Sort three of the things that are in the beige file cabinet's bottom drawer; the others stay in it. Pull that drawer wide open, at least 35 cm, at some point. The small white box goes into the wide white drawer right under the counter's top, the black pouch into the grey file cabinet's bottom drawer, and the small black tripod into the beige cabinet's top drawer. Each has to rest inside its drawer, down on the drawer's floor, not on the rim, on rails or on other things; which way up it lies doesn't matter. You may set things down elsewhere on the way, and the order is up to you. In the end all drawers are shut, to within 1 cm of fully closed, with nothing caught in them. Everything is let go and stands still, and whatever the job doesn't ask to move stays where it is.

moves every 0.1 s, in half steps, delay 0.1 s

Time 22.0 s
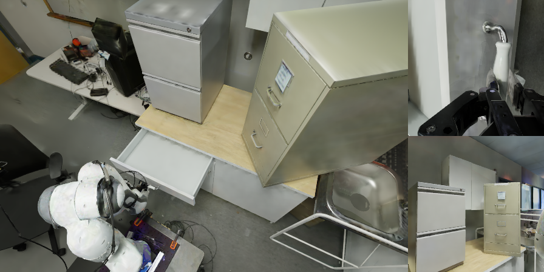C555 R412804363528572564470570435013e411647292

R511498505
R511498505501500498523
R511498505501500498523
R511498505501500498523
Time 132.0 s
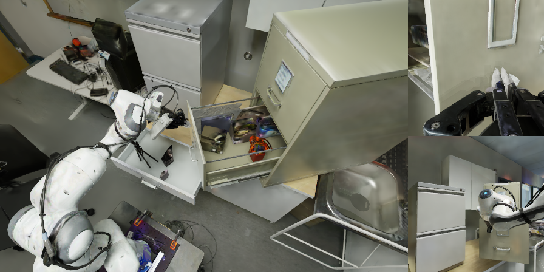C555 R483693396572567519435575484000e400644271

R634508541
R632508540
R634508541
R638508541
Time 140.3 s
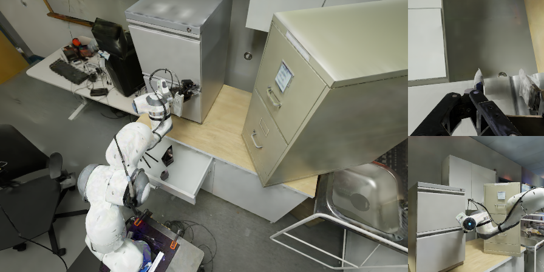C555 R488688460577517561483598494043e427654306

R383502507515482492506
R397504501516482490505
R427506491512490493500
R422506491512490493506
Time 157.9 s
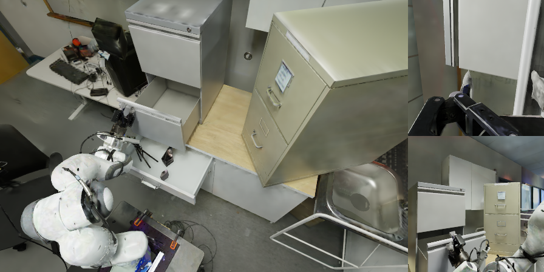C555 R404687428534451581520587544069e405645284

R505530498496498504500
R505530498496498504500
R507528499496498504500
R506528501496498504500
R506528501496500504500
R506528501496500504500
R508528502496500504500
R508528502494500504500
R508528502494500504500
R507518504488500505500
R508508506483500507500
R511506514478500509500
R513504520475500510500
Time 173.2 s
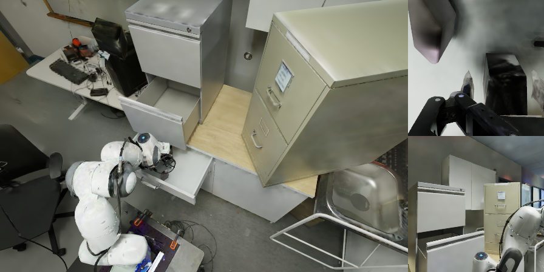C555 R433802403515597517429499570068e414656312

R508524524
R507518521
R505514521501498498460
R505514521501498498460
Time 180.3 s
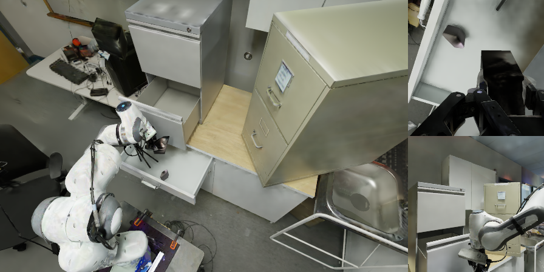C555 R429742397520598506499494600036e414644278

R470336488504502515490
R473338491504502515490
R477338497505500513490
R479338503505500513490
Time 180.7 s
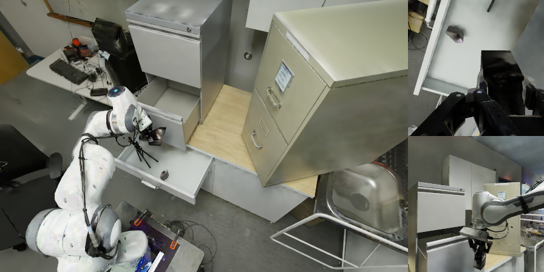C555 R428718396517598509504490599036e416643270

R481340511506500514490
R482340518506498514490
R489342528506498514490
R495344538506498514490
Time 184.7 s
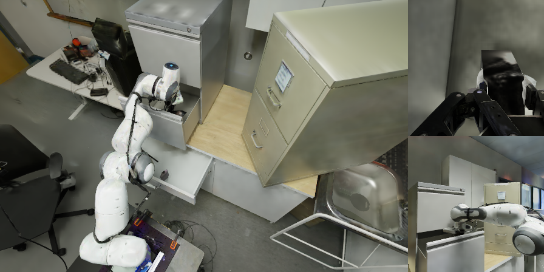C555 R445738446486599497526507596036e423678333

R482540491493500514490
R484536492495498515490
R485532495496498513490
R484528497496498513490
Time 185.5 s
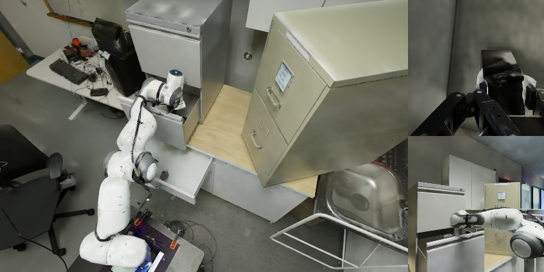C555 R445748444483598491527513595036e425682336

R484516501498498513490
R486516502498498513490
R485512504500498513490
R485506504501496512490
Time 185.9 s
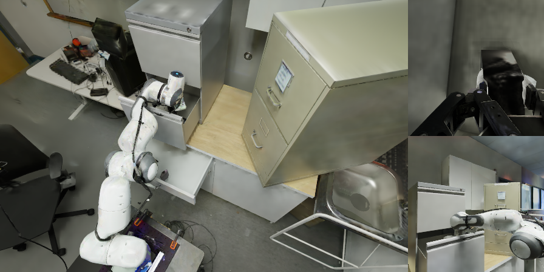C555 R445751444482598490527515595036e425683336

R485506504501496512490
R485506504499496511490
R485506504499496511490
R485506504499496511490
R485508504500496509490
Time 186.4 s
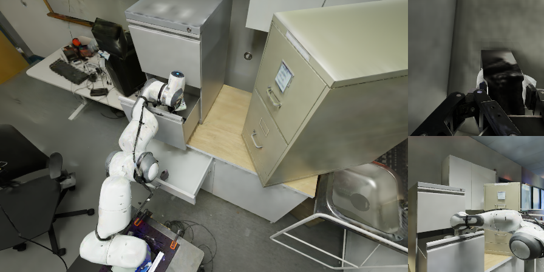C555 R445751444481598490527515595036e426684336

R487508503501496507490
R489508504
R490506502
R495506502
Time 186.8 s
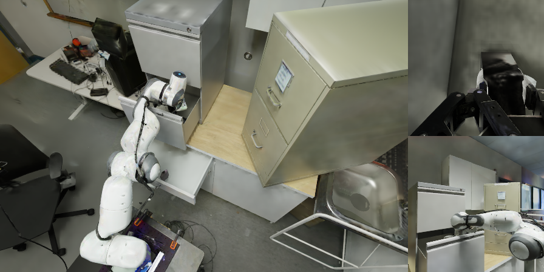C555 R444751444478597490525516595036e427685337

R497506501
R500506500
R503504499
R503504499
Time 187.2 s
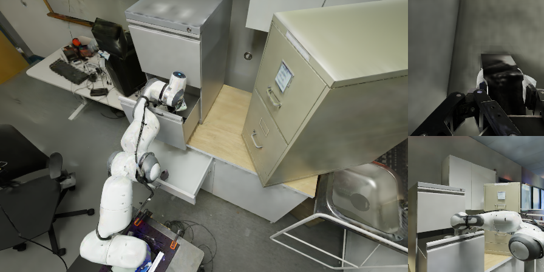C555 R443751444477597490524516596036e427685337

R503504499
R503504499
R504504500
R504504500
R505504498
R505502498
R505502498501502498526
R505502498501502498526
R505502498501502498526
R504498500501500498520
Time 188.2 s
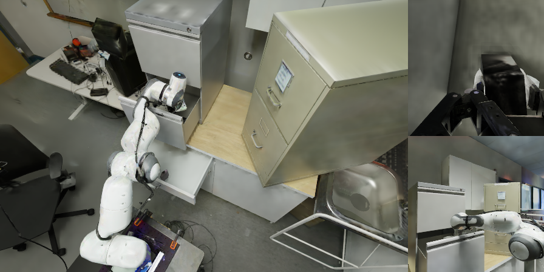C555 R443752444477597489525516596047e427685337

R502486501501500498512
R499478502
R499478502
R497480501
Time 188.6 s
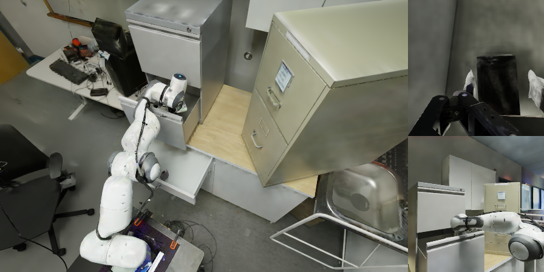C555 R444754444477597489525516595063e427685337

R499484497
R500492496
R501498494
R501502494
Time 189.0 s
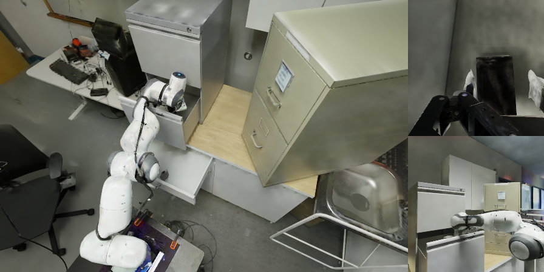C555 R443751445478597491525515596063e426685337

R499502493
R500502496
hold
hold
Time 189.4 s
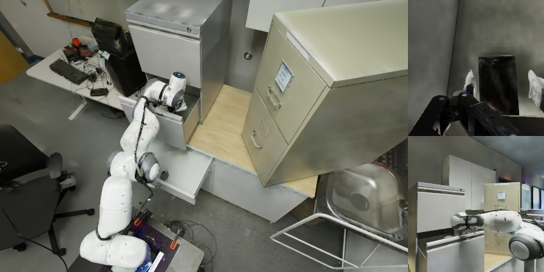C555 R443751444477597490525516596063e426685337

hold
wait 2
R505466507504498497500
R508434511507496495500
R506394519518488486500
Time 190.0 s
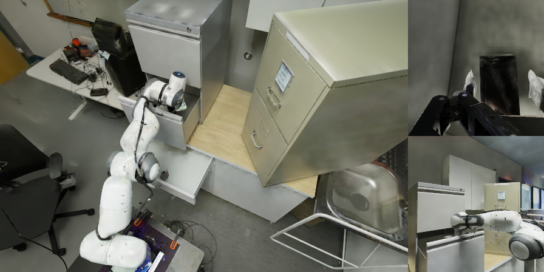C555 R444750444478597490524515596063e426684337

R502368523525482481500
R496352522529476477500e468432460
R489344522533472474500
R487346518534470472500
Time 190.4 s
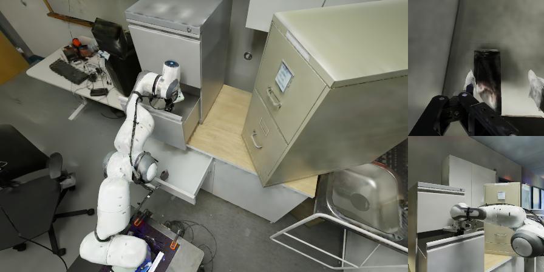C555 R444731447488599499518503598063e424680334

R485350513534470472500
R479360498531470473494
R473364487531468473494
R463372466528468474487
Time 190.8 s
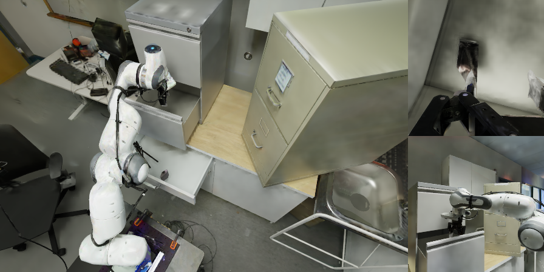C555 R442707451502599515503485599059e419670327

R453376450528468474492
R441392426528466474485
R429406409527464473492
R424446396522466478484
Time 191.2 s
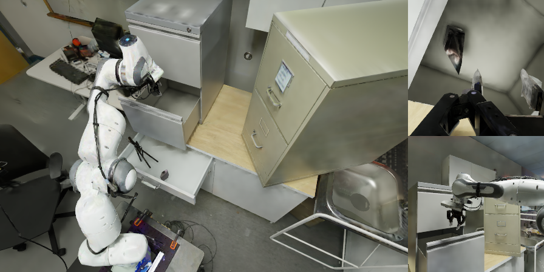C555 R437685447514594531487471595043e413657313

R421482390520468481491
R422508392518468482492
R424536396518470482491
R423550398517472484491
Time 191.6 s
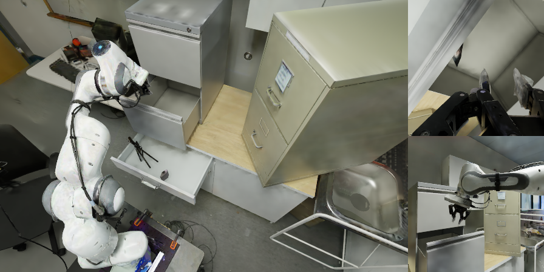C555 R428677435521588542470465589031e411647291

R422560399519474485491
R440550422516480490500
R444558428516480490492
R446566433519480489492
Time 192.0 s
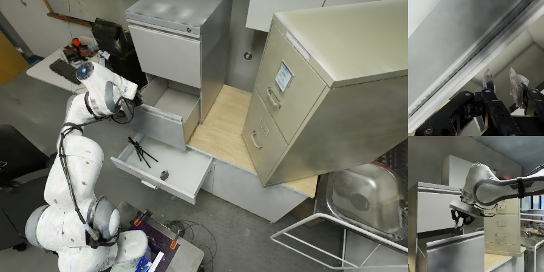C555 R420682425523584550458463583021e413643274

R443578434520478487493
R444592441520478487491
R451600451518476486491
R460602460517478488491
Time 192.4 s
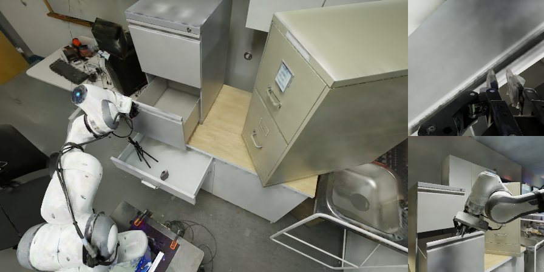C555 R414692419525578558447461576011e415643263

R470578470513482491500
R480568481512486495500
R486556493512488495500
R489550499511488496500
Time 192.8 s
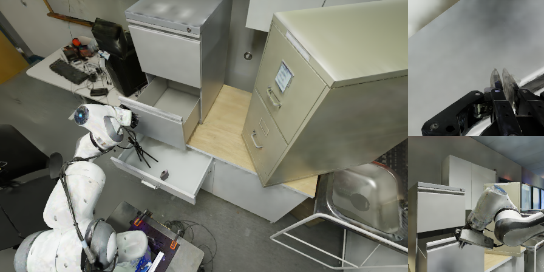C555 R412704417524574563439461569004e415643259

R490546502510490498490
R491538509507492499496
R493528514506494501496
R491522518506496501500
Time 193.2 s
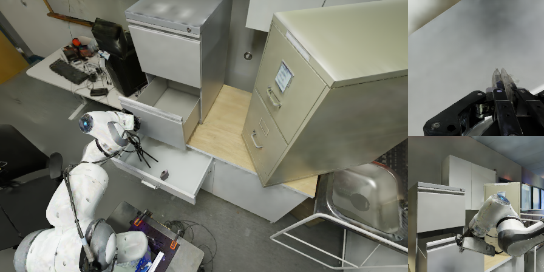C555 R412709417524571566436461566000e415643260

R492518521505496503500
R492518521504496502500
R491516522
R491512522504496502500
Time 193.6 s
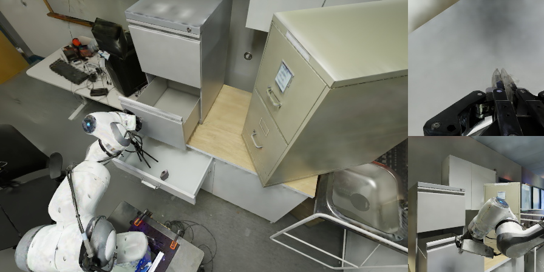C555 R413711419524571566436461566000e414643262

R492506521505496503500
R491504518505496503500
R491502513504496502500
R489502513
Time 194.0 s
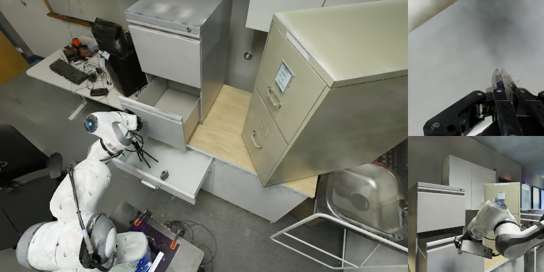C555 R414712420524571566436460566000e414643263

R488502510
R488502510
R489502508
R493502505
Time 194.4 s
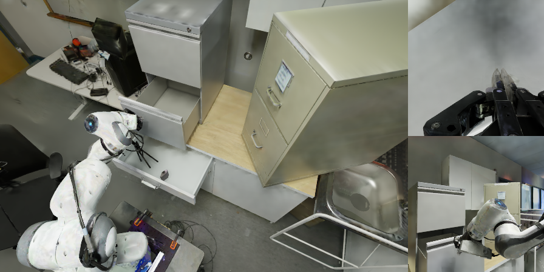C555 R413712421523571567435460565000e414643264

R496502503
hold
hold
hold
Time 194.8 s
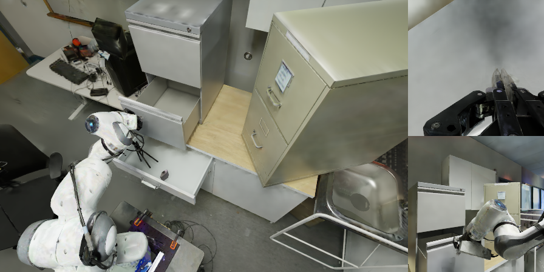C555 R412713422522570567435459564000e414643265

hold
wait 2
R504500506
R505500512
R508500520
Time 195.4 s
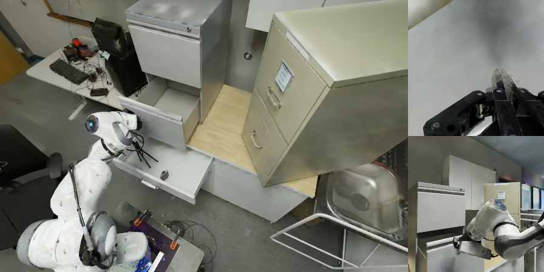C555 R412712422522570568435459564000e414643265

R510500525
R511502532
R514502536
R521502553
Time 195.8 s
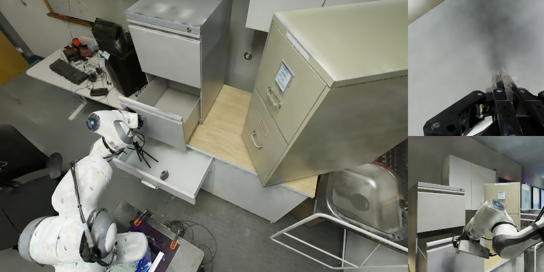C555 R414712424523570568435459564000e413643267

R528502570
R536502589
R545502607
R545502607
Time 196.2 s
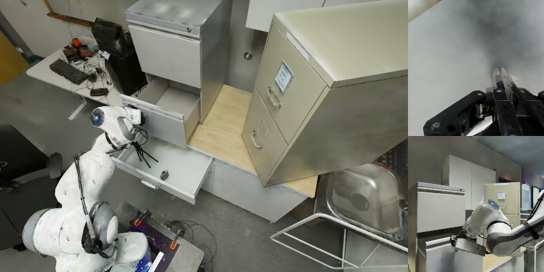C555 R416712430522571567435459564000e413643273

R546502614
R550502616
R545502609
R547502612
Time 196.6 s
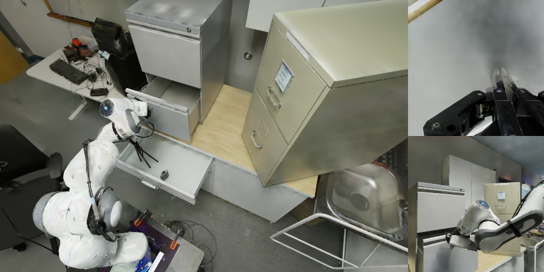C555 R421712442521571567435459564000e412645284

R548502615
R545502607
R548502611
R549502613
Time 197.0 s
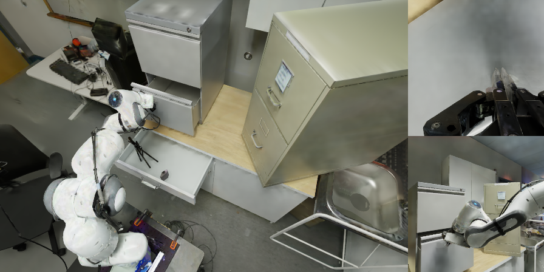C555 R426712454521571567435459564000e412648295

R544502602
R542502596
R538502586
R529502568
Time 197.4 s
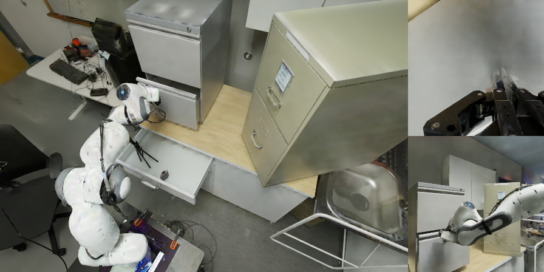C555 R431712466521570568435458563000e412652306

R524502554
R520504545
R518504540
R519504538
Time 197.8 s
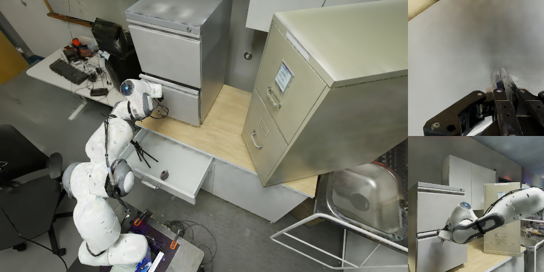C555 R434712472522570568435458563000e413656312

R517504537
R518504536
R515504532
R515504532
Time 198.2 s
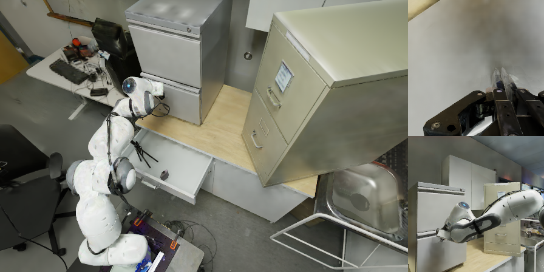C555 R435712476522570568435458563000e413658315

R514504529
R513504529
R511504523
R509504518
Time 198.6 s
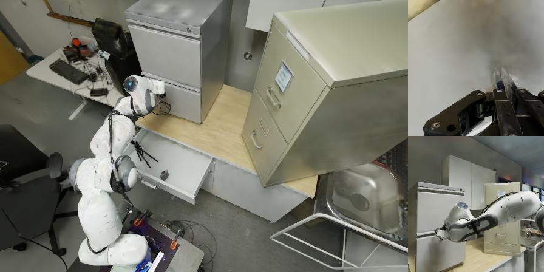C555 R436712478522570568435458564000e413660317

R508504515
R507504512
R506504510
R506504510
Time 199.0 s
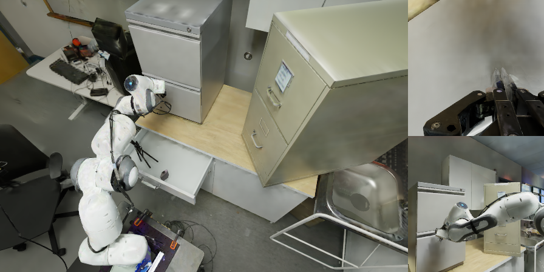C555 R437712479522570568435458564000e414660318

R505504509
R505504507
R504502504
R504502506
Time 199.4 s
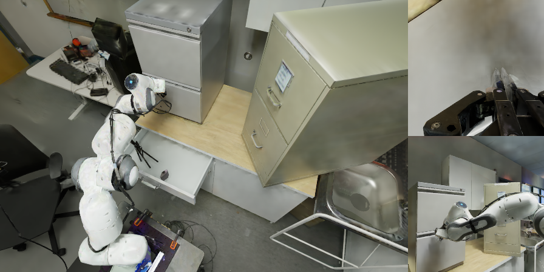C555 R437712479522571567435459564000e414661319

R504502506
R504502506
R504504506
R504504506
R504504506
R504504506
R504502506
R494502477
R485500448
R482500442
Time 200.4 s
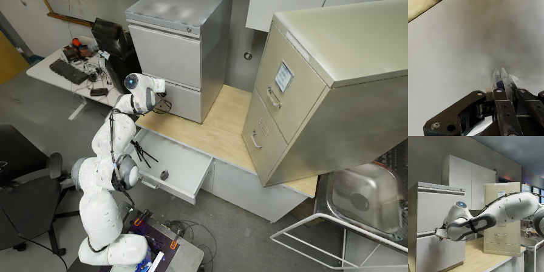C555 R437713479522571567435459564000e414661319

R501486425495498491500
R523468413492494485500
R541454404487492480500
R551452400481490480514
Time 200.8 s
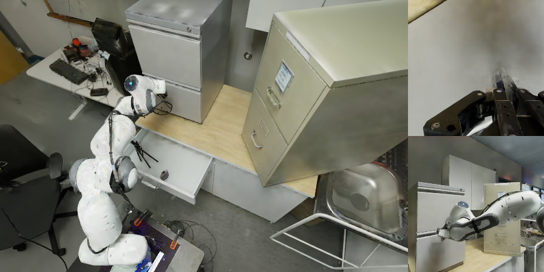C555 R440711476524571567432463563000e414659316

R558452399479490479500
R560454405478490478500
R542468420484492483494
R542470425482492482492
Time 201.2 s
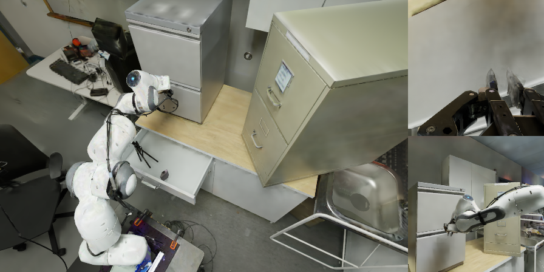C555 R450704467528573562426475563013e415655310

R546468425482490482494
R555462420479490479500
R543466430484492483500
R545460431484492483500
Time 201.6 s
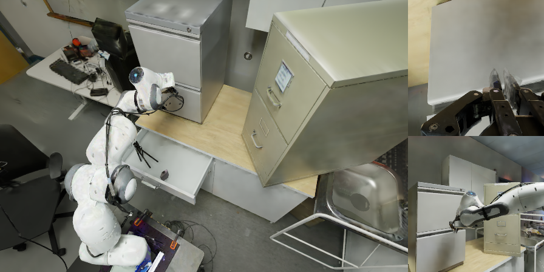C555 R459700460532575558422487561006e417653307

R547458432482490482500
R558454428481490480500
R545462440484492483500
R546460438485492481504
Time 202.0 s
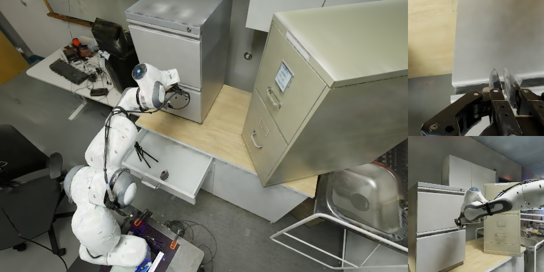C555 R468694454535577553418497558006e418652304

R550458435483492480500
R557454430481490480500
R545462440486494484500
R547458436484492483500
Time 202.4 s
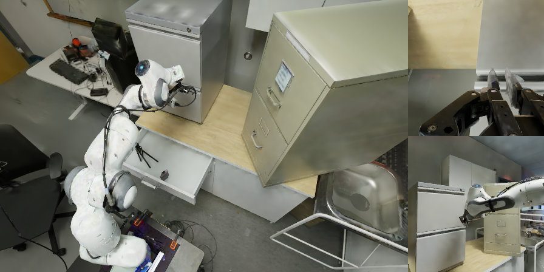C555 R476689448540577550416509554011e419651302

R550458435482492482500
R557454430481490480500
R545460440486494484500
R546460438484492483505
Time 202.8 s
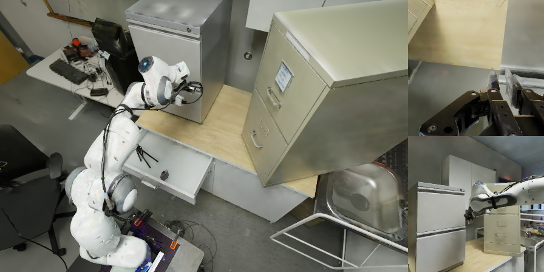C555 R485683442544577546415519549011e420650300

R549458437482492482505
R558452433481490480500
R544460442486494484500
R546458438484494483500
